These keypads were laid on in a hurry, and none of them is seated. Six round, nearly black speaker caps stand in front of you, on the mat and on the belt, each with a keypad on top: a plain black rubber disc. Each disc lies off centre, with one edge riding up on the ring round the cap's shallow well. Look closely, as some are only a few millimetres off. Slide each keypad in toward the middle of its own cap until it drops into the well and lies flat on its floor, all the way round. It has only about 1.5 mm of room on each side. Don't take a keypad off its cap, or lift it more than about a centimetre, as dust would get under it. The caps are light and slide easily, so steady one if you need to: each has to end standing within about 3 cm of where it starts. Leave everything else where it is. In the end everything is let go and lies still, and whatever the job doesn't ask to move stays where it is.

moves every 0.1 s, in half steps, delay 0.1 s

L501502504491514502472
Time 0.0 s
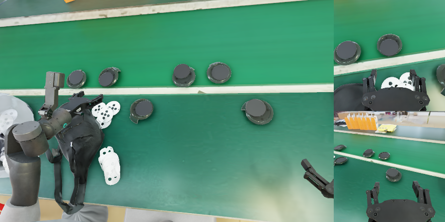C565 R562623272471528592596502529072e523628163 L405655340521558578597500474072e369646219

L502504509482528506472
L493502523471536515481
L497504528460542521500
L483518534446526532500e341294700
L465524543437506539500e407270712
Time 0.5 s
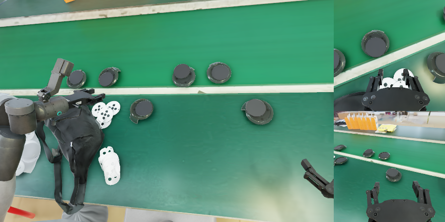C565 R562623272471528592596502529072e523628163 L411656342537575554586495449044e349631241

L456530542431478538500e473302696
L437530546428452541500e522332678
L431522541440446537500e535360643
L436514532449448532500e539380614
L444504523465462527500e530410578
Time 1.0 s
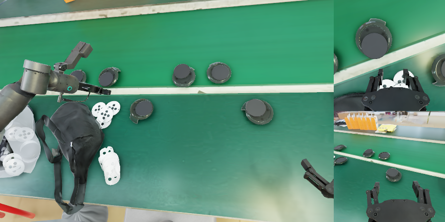C565 R562623272471528592596502529072e523628163 L411663347520594527593491465044e345608267

L459494519482478519500e518446542
L484490515498494507500
hold
hold
hold
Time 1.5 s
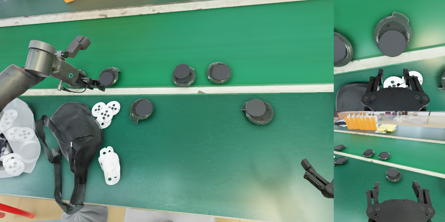C565 R562623272471528592596502529072e523628163 L406662350510597521597496475044e348599275

L498518504500504500500
L497532510501508502500
L501536512
L505528514e510490513
L507518515e508478517
L500506520
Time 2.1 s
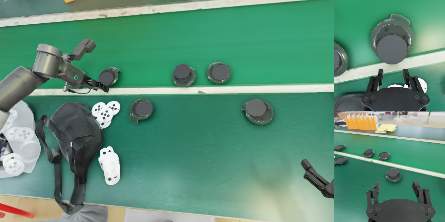C565 R562623272471528592596502529072e523628163 L406669353510597521596496471044e350600277

L503500520
L506500518
L505500516e509478515
L506498518e509470515
L500496520
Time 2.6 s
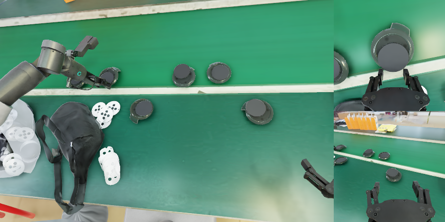C565 R562623272471528592596502529072e523628163 L407669357510597521596496471044e353597280

L505496519
L505496516
L504496518e513476513
L504496518e511472514
L502496519
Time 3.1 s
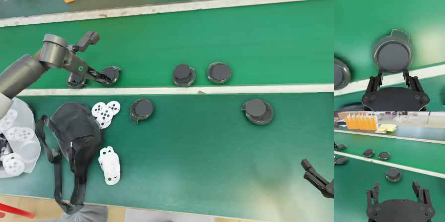C565 R562623272471528592596502529072e523628163 L408668361510597521596496471044e356593283

L501488512
L500482503
L497472492e486468498
L492464483e477460493
L488474491
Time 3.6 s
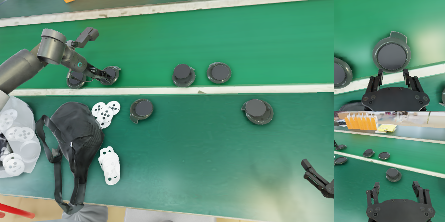C565 R562623272471528592596502529072e523628163 L409664361510597521596496472044e356589284

L494490499
hold
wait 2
L473488501498504501500
L447478501498506504500
L410476504499508506500
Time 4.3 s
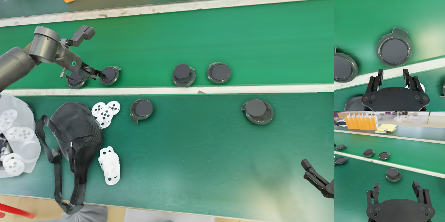C565 R562623272471528592596502529072e523628163 L403660360509598520595498469044e352584282

L393478502498512507500
L380496499496510508500e468436479
L373506503497512512500
L403516502497508510500
L439516500499504506500
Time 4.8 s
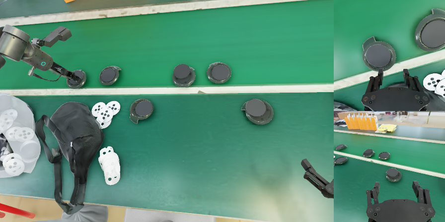C565 R562623272471528592596502529072e523628163 L379660360505598517591503459044e346576278

L474510500
L489502499e500486500
Le504486502
hold
hold
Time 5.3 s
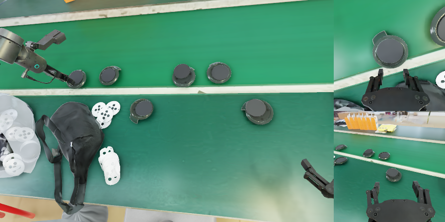C565 R562623272471528592596502529072e523628163 L373661360503598517590505458044e345574277

hold
hold
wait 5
L513500543499498498500
L525498584499496498500
L528498605501494502500
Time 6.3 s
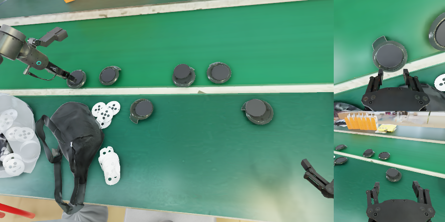C565 R562623272471528592596502529072e523628163 L376661368505598517591503458044e353575282

L523500604501492502500
L511512563501494502500
L497520528e564530516
L487528500
L489528489
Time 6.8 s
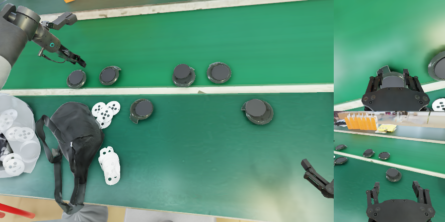C565 R562623272471528592596502529072e523628163 L380663382504598518592503461044e375580292

L492520483
L494514482
L494506482
L494502482
L494500482
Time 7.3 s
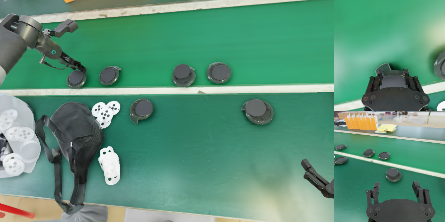C565 R562623272471528592596502529072e523628163 L378667377503598518592504461044e368579290

L494500482
L492498481e478478492
L492498481e480474490
L487498480
L488498481
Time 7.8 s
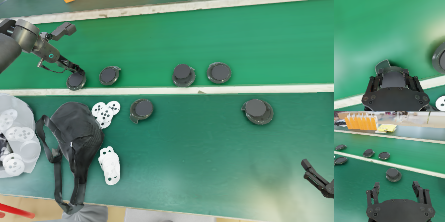C565 R562623272471528592596502529072e523628163 L378667374504598518592503461044e362576288

L489492476
L489486470
L484478447
L479476428e427460448
L476478417e426460438
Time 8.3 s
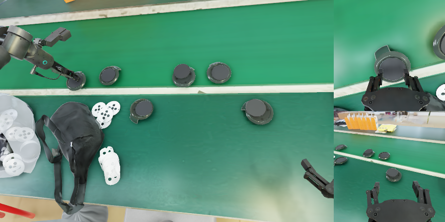C565 R562623272471528592596502529072e523628163 L375664364503598517592504461044e352572282

L472484415
L484492447
L496496482
hold
hold
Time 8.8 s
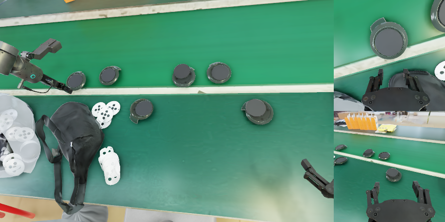C565 R562623272471528592596502529072e524628163 L371662351504598517592504461044e340567272

hold
R491508530496500498472 L501470504502500499528
R482518562490500497472 L506444508503500498528
R465526598484494495481e570486521 L522418526507500492519
R457534617479494493495e592484540 L535408539508502491500
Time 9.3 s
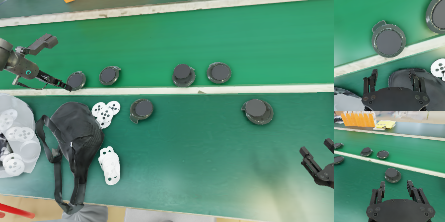C565 R560627284473535590596503528045e531628168 L373653353506598519592502461072e341565271

R451542622473490491500 L536434543508502494500e527462515
R453544622471488489500 L532468538506500495500e532468521
R461550619465484484500 L510492520
R465560614455482482500 L501498507
R476564590450476475500
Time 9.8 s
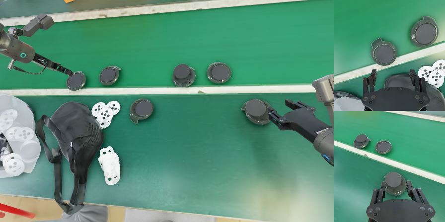C565 R549640314470564571593503537044e557619190 L379644360510597523592500460072e344559273

R488566565447472471500
R506566531444472467500 Le506488501
R516564508443470463500e527416636 Le506488501
R532562480441466457500e513422621
R541562458439464451500e504428609
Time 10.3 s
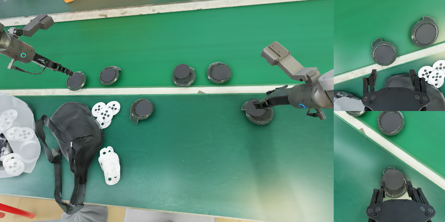C565 R547655320476592532581501558044e572601219 L379644360510597523592500460072e345558274

R543546454452470458500e500440578
R532530460465478469500e499452551
R516512482486490485500
R502502496
hold
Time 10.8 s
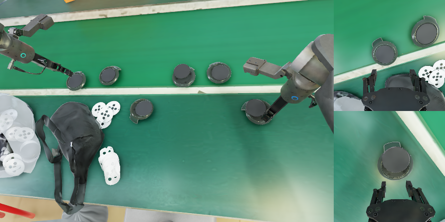C565 R553662313493600506572501570044e572592232 L379644360510597523592500460072e345558274

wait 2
R480498523
R460498546500502500500
R443500557
R446500557
R447498559500502500500e468488566
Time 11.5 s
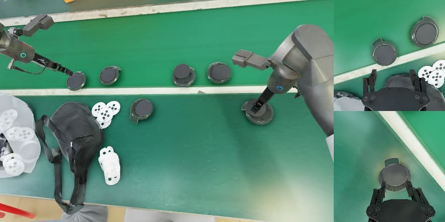C565 R544662322493600506572501569044e568593241 L379644360510597523592500460072e345558274

R449498558e466484564
R474510535
R490522513
R504530495
R504530489
